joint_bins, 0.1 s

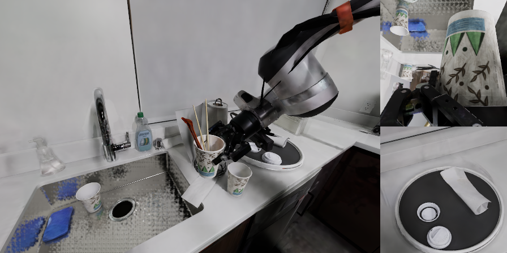R joints -4 -8 31 -139 82 134 -124, 430 368 232, 6 80 -60, -100 3 -7, 77. Camera 143 555 473, 83 -36 -42, -38 -92 5

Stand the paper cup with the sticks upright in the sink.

134 140 132 139 125 139 132 226
